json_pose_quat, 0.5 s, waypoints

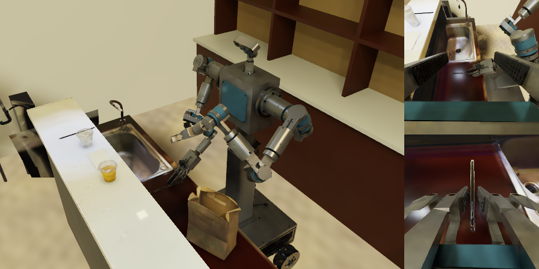R 460 -51 22, 74 -8 -67, -9 -100 1, 21. L 430 28 356, -5 -74 -67, -100 8 0, 92. Base. Camera 1169 1315 1393, -46 -68 -56, -83 56 0
{"right": {"position": [0.460, -0.051, 0.022], "rotation": [0.023, 0.912, -0.040, 0.407], "gripper": 0.021}, "left": {"position": [0.430, 0.028, 0.356], "rotation": [0.298, 0.620, -0.670, 0.279], "gripper": 0.092}, "base": [0.000, 0.000, 0.000]}

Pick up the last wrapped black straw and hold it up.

{"right": {"rotation": [0.022, 0.913, -0.043, 0.406], "gripper": 0.011}, "left": {"rotation": [0.297, 0.620, -0.670, 0.279]}, "base": [0.000, 0.000, 0.001]}
